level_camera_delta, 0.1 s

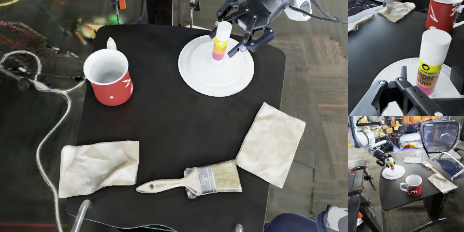R 116 490 433, -74 42 -53, -59 0 81, 64. Camera 560, 1 90 45, 100 -1 0

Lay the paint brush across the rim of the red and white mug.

R501489500502500497501
